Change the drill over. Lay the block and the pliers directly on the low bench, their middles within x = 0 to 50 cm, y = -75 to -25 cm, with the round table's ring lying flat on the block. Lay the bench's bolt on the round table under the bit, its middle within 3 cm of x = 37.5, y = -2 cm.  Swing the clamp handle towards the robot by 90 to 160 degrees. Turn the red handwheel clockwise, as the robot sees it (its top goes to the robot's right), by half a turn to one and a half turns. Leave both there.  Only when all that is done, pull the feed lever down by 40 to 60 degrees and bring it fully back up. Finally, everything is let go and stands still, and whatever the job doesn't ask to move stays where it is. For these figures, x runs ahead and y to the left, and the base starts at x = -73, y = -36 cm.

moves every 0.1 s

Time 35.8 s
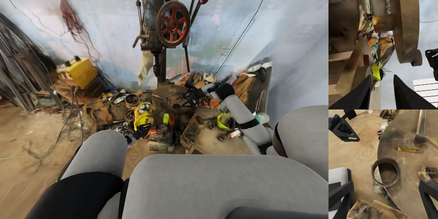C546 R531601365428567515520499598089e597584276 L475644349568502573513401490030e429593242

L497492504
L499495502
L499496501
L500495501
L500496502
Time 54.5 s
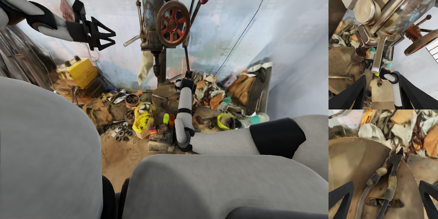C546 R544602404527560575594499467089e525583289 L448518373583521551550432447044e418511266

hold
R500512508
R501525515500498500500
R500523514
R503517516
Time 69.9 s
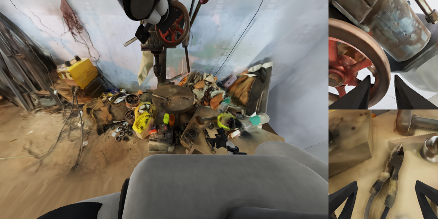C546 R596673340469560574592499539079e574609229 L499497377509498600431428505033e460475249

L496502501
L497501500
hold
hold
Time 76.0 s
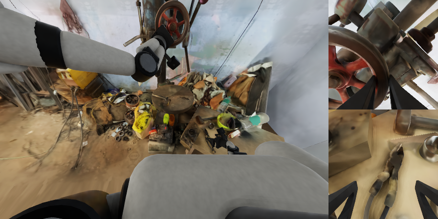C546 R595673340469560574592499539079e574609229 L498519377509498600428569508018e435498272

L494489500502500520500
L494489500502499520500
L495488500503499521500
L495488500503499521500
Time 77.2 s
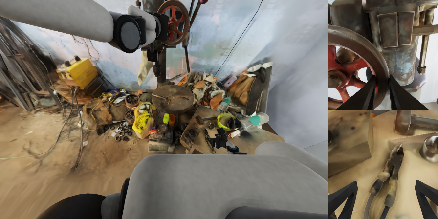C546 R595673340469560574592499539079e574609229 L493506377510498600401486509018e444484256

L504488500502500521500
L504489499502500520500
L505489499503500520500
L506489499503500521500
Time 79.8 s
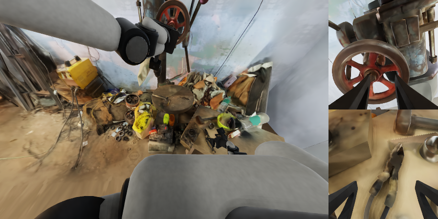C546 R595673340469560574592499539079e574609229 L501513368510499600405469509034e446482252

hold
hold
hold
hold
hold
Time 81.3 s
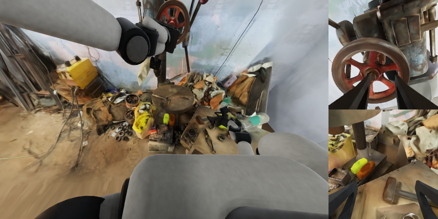C546 R590631370458529586589495546079e581607244 L501512368510498600405470509034e446482252

R480396547521492504500e515490534
R474365544526490502500e518484542
R461348531528486506500e520477546
R469386520521489504500e514482534
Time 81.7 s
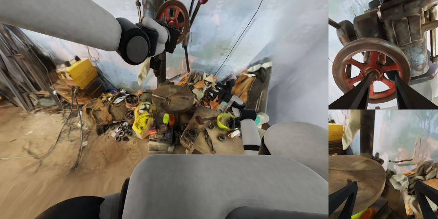C546 R578579387443496582581483555079e587600259 L501512368510498600405470509034e446482252

R464365507525487502500e515475539
R455363490524483505500e516470539
R465399490517488502500e512476529
R462390477521488500500e511472530
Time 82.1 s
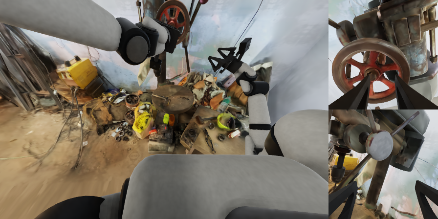C546 R563532384430471565571469563079e593590274 L501512368510498600405470509034e446482252

R460400467518485502500e511470528
R454397458519483501500e511466529
R461410457517486498500e509468525
R478452473509492499500e505481513
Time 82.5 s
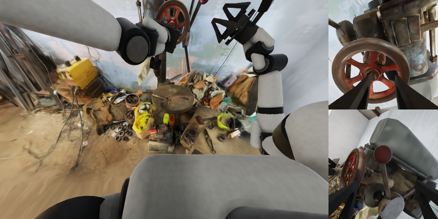C546 R549497370420458543559455567079e596579283 L501512368510498600405470509034e446482252

R491485489503497500500e502494504
R497500499
hold
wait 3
R487495506500500500494
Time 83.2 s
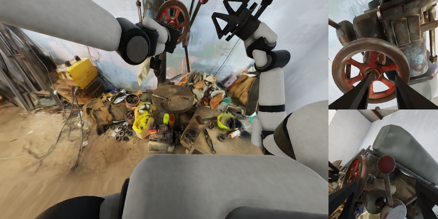C546 R547496369419458541558455568078e596577284 L501513368510498600405470509034e446482252

R476488513500500500494
R470482516501500499489
R472476514502500500493
R477481511
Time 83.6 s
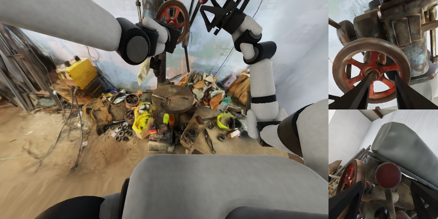C546 R537492374419459541557454568066e594573290 L501513368510498600405470509034e446482252

R482485508
R492491505501501500494
R497496502500500500494
R501498501500500500488
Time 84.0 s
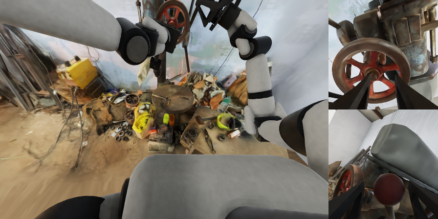C546 R532489376419458541557454568060e592570293 L501513368510498600405470509034e446482252

R501498501500500500488
R500498500500500500488
R500498500500500500488
R499498500500500500488
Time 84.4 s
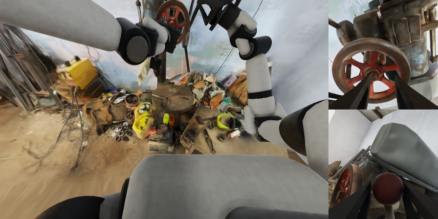C546 R533489377419458541558455568040e592570293 L501513368510498600405470509034e446482252

R499498499501500500488
R500499499501500500488
R500499499500500500494
R499500500500500500494
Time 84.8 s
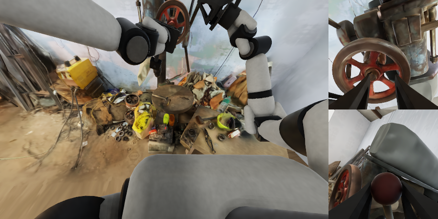C546 R533489377419458542558455568038e591571293 L501513368510498600405470509034e446482252

R499511491504500500494
R499521482507500499504
R498531477509500499500
R497534478508499499500
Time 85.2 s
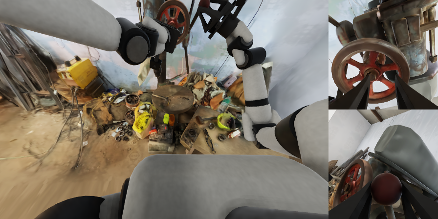C546 R533495372420455539559448561038e591577289 L501513368510498600405470509034e446482252

R497537481507498499500
R497539483507498499500
R497541486507498499500
R497543489506498499500
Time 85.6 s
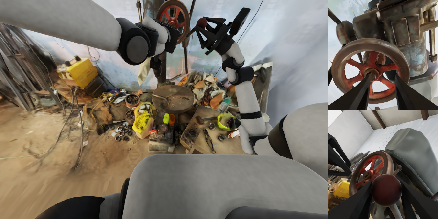C546 R532507365419451532558440554038e590586282 L501513368510498600405470509034e446482252

R497544493505498499500
R496545495505498499500
R496544499505498499500
R497545501504499498500
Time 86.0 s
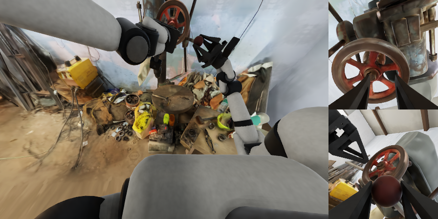C546 R532519363419447525558433547038e587591278 L501513368510498600405470509034e446482252

R497542504503499498500
R497540505502499498500
R497530505
R497522505496499499500
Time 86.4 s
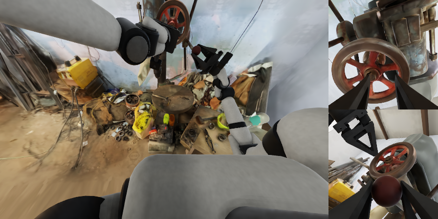C546 R532526363419446521558430542038e584593277 L501513368510498600405470509034e446482252

R497503503492499499500
R497489502488499499500
R498479502487500499500
R499474503490500498500
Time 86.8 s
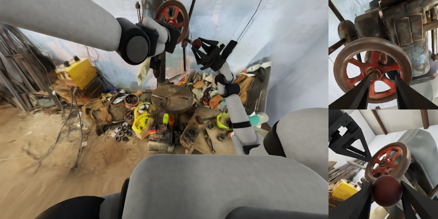C546 R531519363419448527558437552038e587592277 L501513368510498600405470509034e446482252

R500471505491500499500
R500467507491501499500
R500467510491501499500
R500467512492500499500
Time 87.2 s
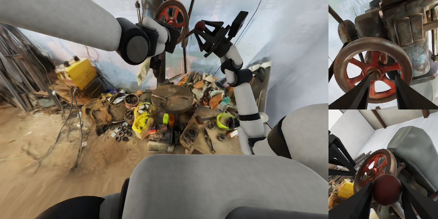C546 R531507365419452532557443559038e590586281 L501513368510498600405470509034e446482252

R500467514492500499500
R501468516492500499500
R501472516493501499500
R501475515494501500500
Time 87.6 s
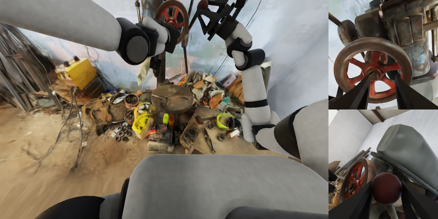C546 R532495372419456538557450565038e591577289 L501513368510498600405470509034e446482252

R501480514495500500500
R501482513495500500500
R501489507497500500529
R500496502499500500529
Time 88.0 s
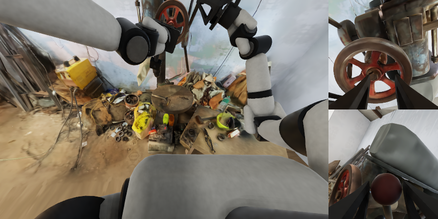C546 R532488377419459541558454567054e591570294 L501513368510498600405470509034e446482252

R501501501500500500520
R501501501
hold
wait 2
R510506496
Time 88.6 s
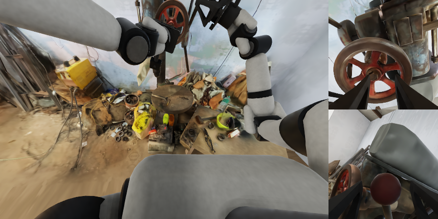C546 R533488377419458541558454567065e591570293 L501513368510498600405470509034e446482252

R518510491
R520513490
R510512495
R507508494
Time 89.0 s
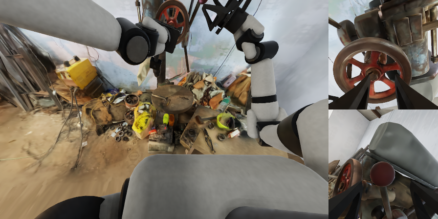C546 R539491375419458542559455567065e594573290 L501513368510498600405470509034e446482252

R508505492
R509505493
R507507495
R505505494
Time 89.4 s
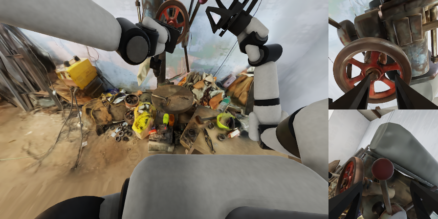C546 R542493373420458542559455567065e595575288 L501513368510498600405470509034e446482252

R506504494
R505504494
R505505494
R503504495
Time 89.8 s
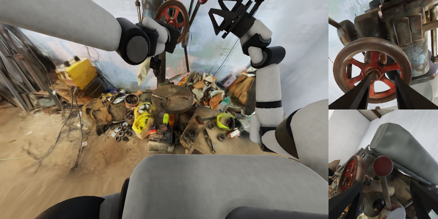C546 R544494372420458542559455567065e596576286 L501513368510498600405470509034e446482252

R501502497
R499501498
R499500497
R499500498
R499501498
R499500498
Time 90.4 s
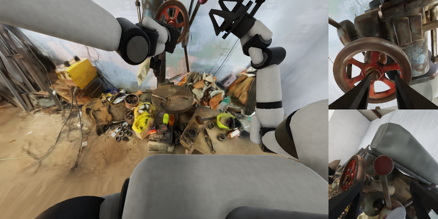C546 R545494371419458542558455567065e596576286 L501513368510498600405470509034e446482252

hold
hold
hold
hold
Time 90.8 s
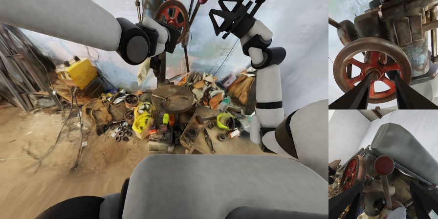C546 R544494371419458542558454567065e596576286 L501513368510498600405470509034e446482252

hold
hold
hold
hold
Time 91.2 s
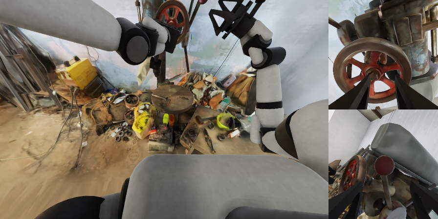C546 R544494371419458542558454567065e596576286 L501513368510498600405470509034e446482252

hold
hold
hold
hold
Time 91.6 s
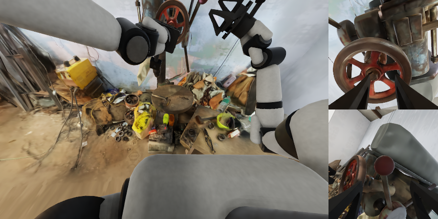C546 R544494371419458542558454567065e596576286 L501513368510498600405470509034e446482252

done
